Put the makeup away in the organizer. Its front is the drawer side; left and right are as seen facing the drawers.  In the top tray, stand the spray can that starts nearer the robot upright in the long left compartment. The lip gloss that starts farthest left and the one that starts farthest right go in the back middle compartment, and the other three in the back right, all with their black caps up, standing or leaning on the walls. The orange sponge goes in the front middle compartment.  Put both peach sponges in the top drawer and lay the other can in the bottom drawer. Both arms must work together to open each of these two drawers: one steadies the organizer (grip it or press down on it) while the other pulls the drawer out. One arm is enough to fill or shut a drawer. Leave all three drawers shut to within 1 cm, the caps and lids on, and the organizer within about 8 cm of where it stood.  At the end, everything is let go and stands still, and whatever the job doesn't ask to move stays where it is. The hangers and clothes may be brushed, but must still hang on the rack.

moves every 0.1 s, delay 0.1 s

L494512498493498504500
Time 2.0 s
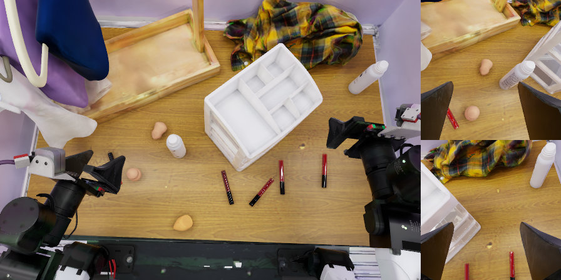C576 R578647298503531595599513492086 L438652279525526593594472483085

L488525495487496508500
L476543489474493515489
L466552483465490521489
L459552476457490526482
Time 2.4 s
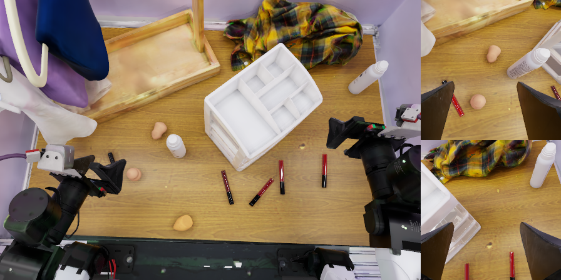C576 R578647298503531595599513492086 L434664277518547586597479491075

L456550470452492528489
L464546469451496524485
L472543471452499519491
L493543482457502508486
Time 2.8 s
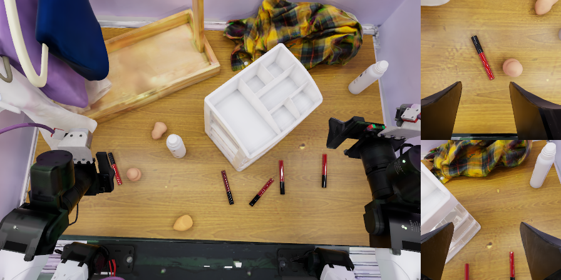C576 R578647298503531595599513492086 L424682270497585552600503502057

L510543495462503500491
L515541509472503496493
L515540520480503494500
L508527521489501494500
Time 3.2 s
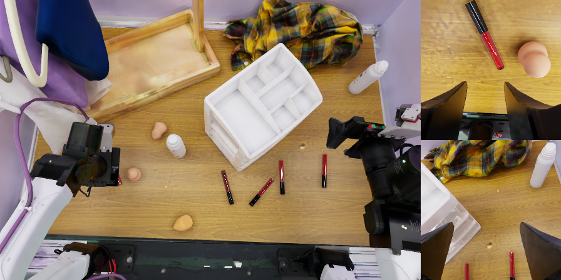C576 R578647298503531595599513492086 L425699268494599513600506498048

L503515522496500495500
L501501519501500496500
L500495515503500497500
L502494511503501498500
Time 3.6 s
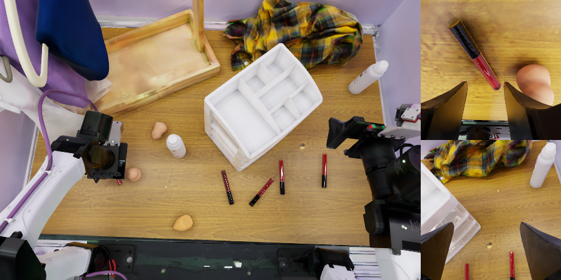C576 R578647298503531595599513492086 L426704272496600508600504498048

L502494508502501498500
L501494507
L501494507
L501495506
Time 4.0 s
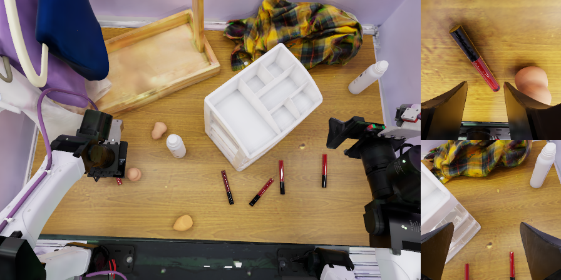C576 R578647298503531595599513492086 L426704273497600509600503497048

L500497502
hold
L500500497
L500500497
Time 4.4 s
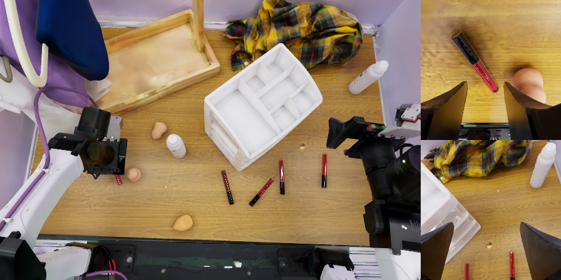C576 R578647298503531595599513492086 L426703274498599511600502497048

L500500497
hold
hold
hold
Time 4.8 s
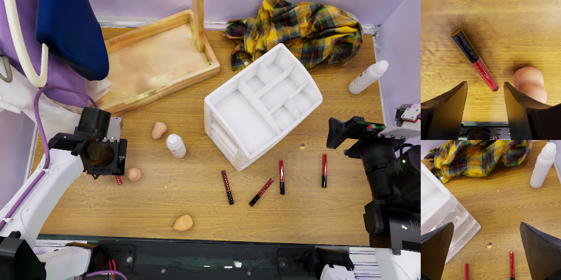C576 R578647298503531595599513492086 L426703274498600510600502497048

hold
L497504507502501500500
L493508513503503500500
L488513519502502500500
L485516525
L488515526503501500500
L492513523504501500500
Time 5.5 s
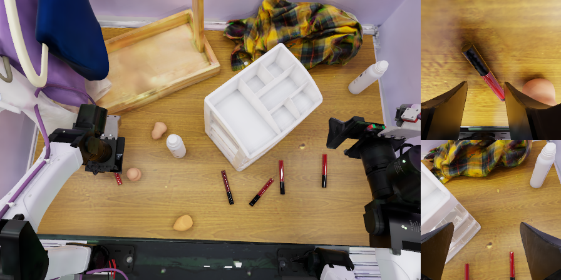C576 R578647298503531595599513492086 L422708277498600507600502497048

L497509516504501500500
L498509512504500500500
L498509512504500500500
L498509512504500501500
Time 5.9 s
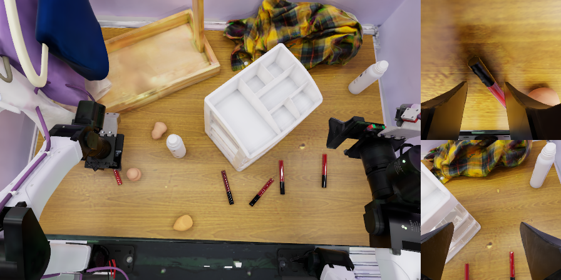C576 R578647298503531595599513492086 L422708278499600506600501496048

L498509512504500501500
L498509512505500501500
L498509512505500501500
L498509512505500501500
L498509512505500501500
L498509512505500501500
L498509512505500501500
L498509512505500501500
L498509512505500501500
L498509512505500501500
L498509512505500501500
L499503512505500501500
L500498513505500501500
L500498513505500501460
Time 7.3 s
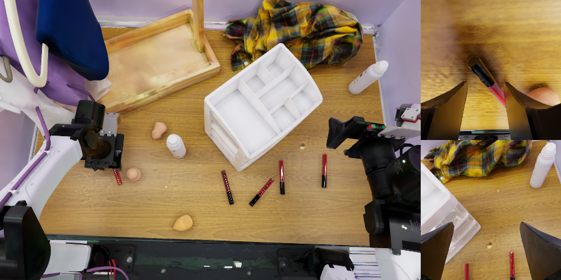C576 R578647298503531595599513492086 L422708278499600506600501496048

L500498512505500501460
L500500509503500501465
L500501506503500501488
L500500506503500501488
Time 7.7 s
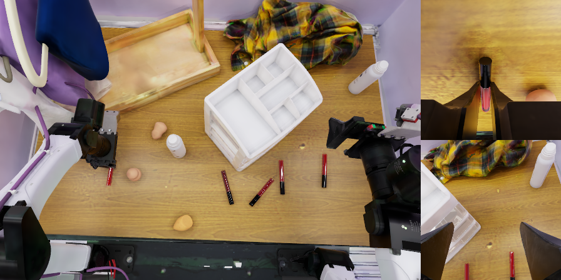C576 R578647298503531595599513492086 L422708280499600507600501496013

L500500506503500501488
L501495499501499502490
L502489491
L506478493506504506490
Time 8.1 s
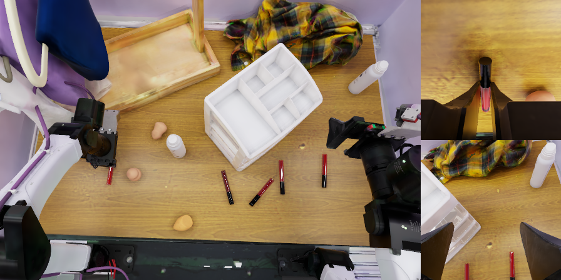C576 R578647298503531595599513492086 L422708281499600508600501496013

L509466495512509509490
L514454513522517515490
L514449527527522519490
L517445543532524522490
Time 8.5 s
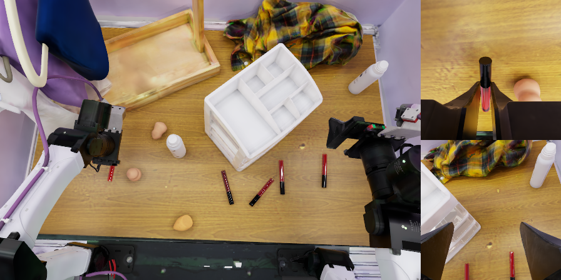C576 R578647298503531595599513492086 L428696284493596527598512483013

L521438557536524522490
L527426565541521521490
L532416566543518519490
L536411559544514516490
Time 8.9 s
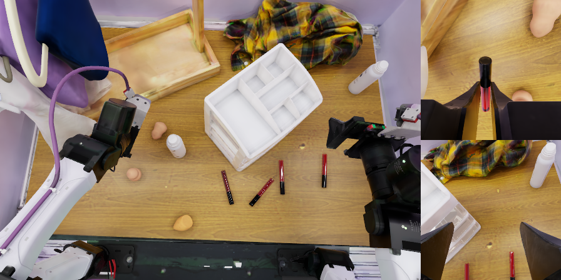C576 R578647298503531595599513492086 L439680299489580558587537466013

L539408552544511514490
L542405543543507511490
L544402536543503508490
L547400527543499502490
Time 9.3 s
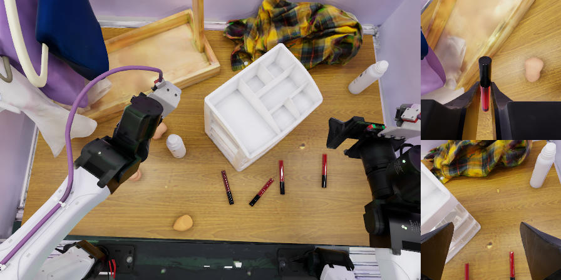C576 R578647298503531595599513492086 L455657311493553585576557470013

L548403520542496498490
L550410510539493492490
L551413502537491487490
L553418490535488477490
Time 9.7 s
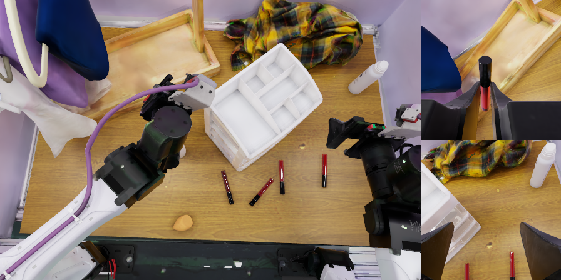C576 R578647298503531595599513492086 L474633315497520598578562490013

L554422481533487469490
L556435470528487459490
L558447462524489452490
L560467458517492448490
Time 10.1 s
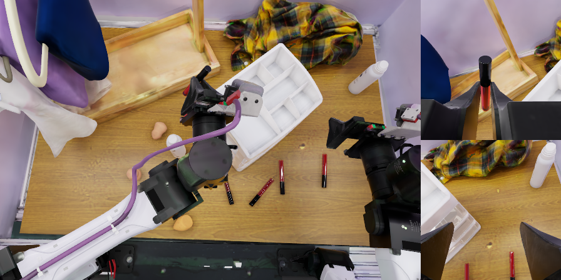C576 R578647298503531595599513492086 L496615306493495600593537508013

L561483456512496447490
L551497469507499455490
L542504482504501463490
L520502499502499475490
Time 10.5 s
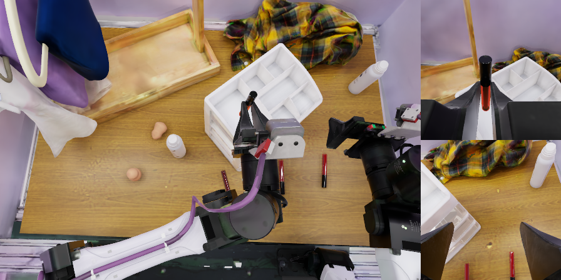C576 R578647298503531595599513492086 L517615293491490599600497508013

L504498511502498483490
L497496510501498489490
L495496508501498493490
L497498505501499496490
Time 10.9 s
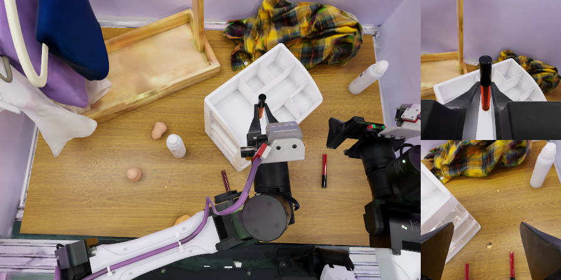C576 R578647298503531595599513492086 L518615296488491599598483510013

L499499502
L499499502
L499499502
L499499502
L499500502
hold
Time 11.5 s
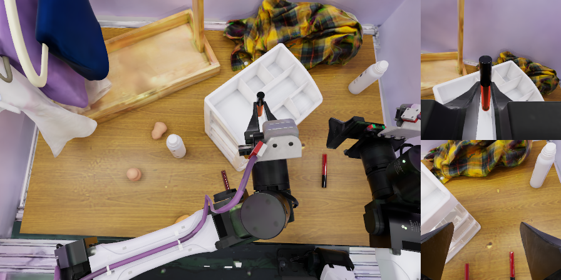C576 R578647298503531595599513492086 L518615296488491599598482510013

hold
hold
hold
hold
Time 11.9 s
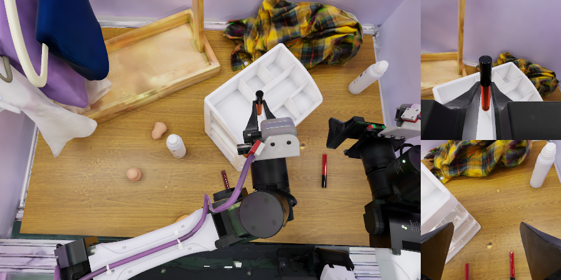C576 R578647298503531595599513492086 L518614296487490599598481511013

L503503505499501501490
L504504511499502502490
L504505526499503502490
L503503538499504503490
L501499549500504502490
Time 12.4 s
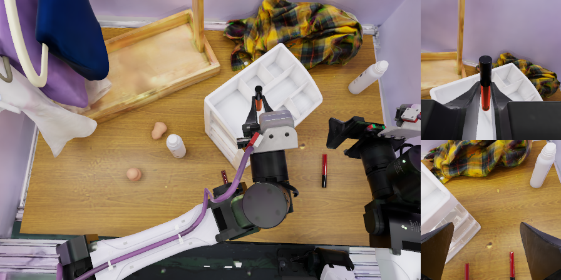C576 R578647298503531595599513492086 L518616302486491599597480512013

L499497554500503501490
L500502545502503499490
L501509534502502498490
L504527516502503499490
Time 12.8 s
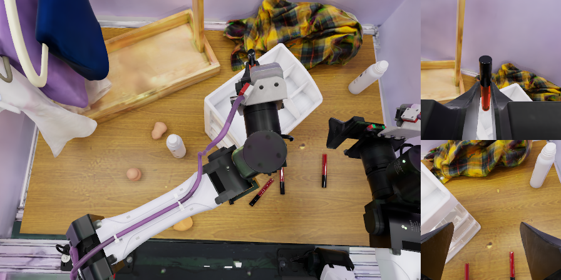C576 R578647298503531595599513492086 L514616319484490598597479514013

L507539506501504499490
L507546500500504500490
L505545499500503501490
L504532499500502501490
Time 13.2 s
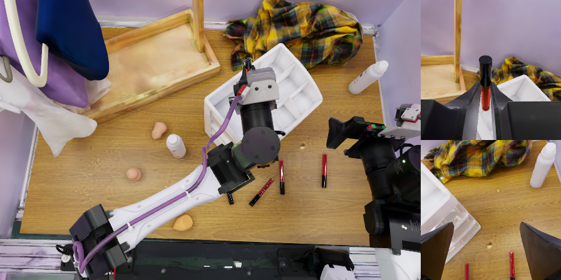C576 R578647298503531595599513492086 L515630320486491599597481512013

L503524499
L503513499
L502507498
L502504498500502501514
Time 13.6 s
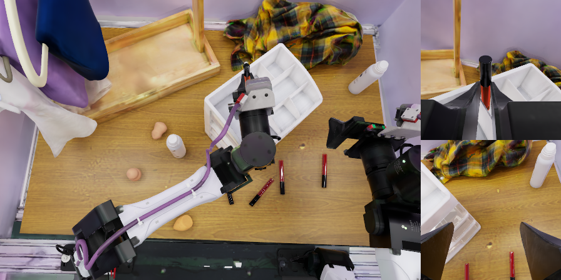C576 R578647298503531595599513492086 L516635320486491599597480512013

L502505498500502501511
L502505498500502502510
L502505498
L502504498
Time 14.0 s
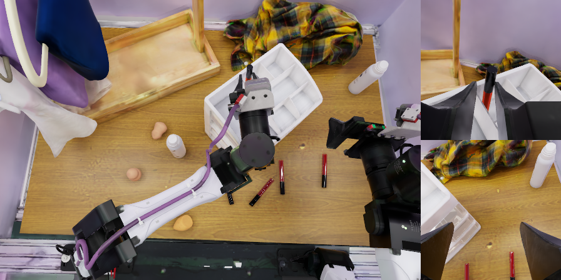C576 R578647298503531595599513492086 L516636320486491599597480512024

L501501499
L501499499
L501498499
L500498499
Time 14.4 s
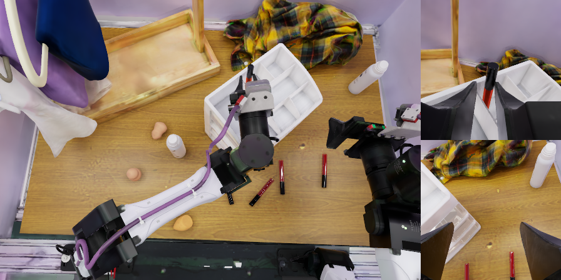C576 R578647298503531595599513492086 L516636320488491599598481511024

L500498499
L500498499
L500498499
hold
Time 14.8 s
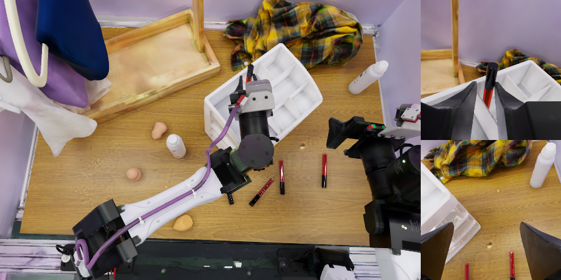C576 R578647298503531595599513492086 L516636320488491599598482511024

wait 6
L499497493500499500500
L499496486499498501500
L508496468495507512500
L517495451492515522500
L517488432488528532510
L514479423486538536510
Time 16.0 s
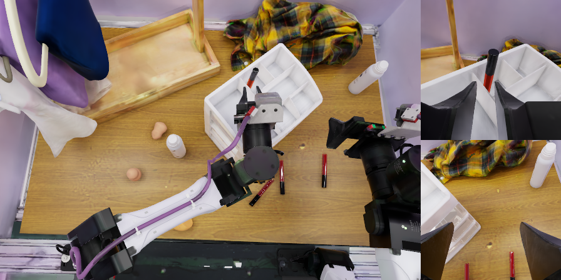C576 R578647298503531595599513492086 L521636309500495600600498500026

L500490420483544539516
L491506420480546540509
L480537421476545542517
L474561422473543544512
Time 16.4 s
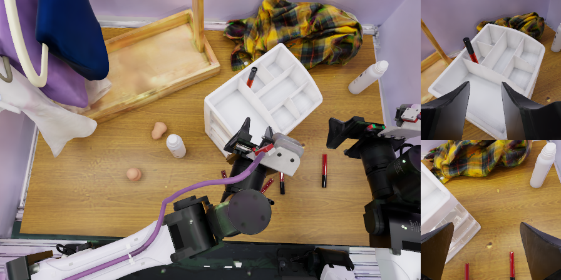C576 R578647298503531595599513492086 L519625285541512590587523457045

L466581427470538543520
L461586429469534541512
L455586435468528538510
L450583438467524535500
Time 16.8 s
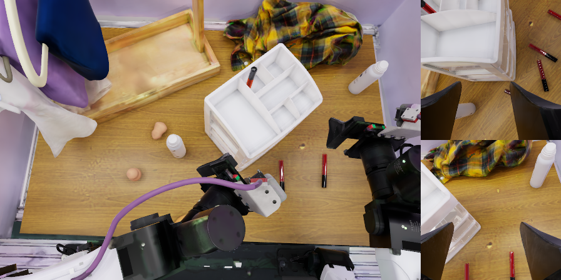C576 R578647298503531595599513492086 L510646266557552564554534423064

L447578441467520533500
L444574442466517531500
L445568447467513528500
L446565451468509525500
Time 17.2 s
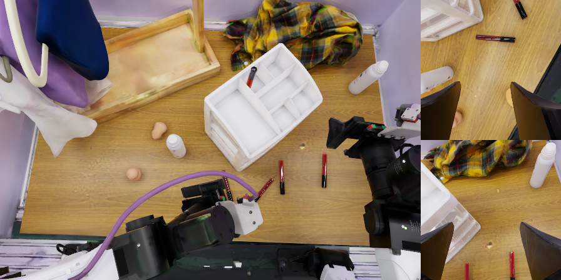C576 R578647298503531595599513492086 L496668250545583533529521407066

L456561461474506520500
L465559470480503516500
L475547480487502512500
L482537488491500509500
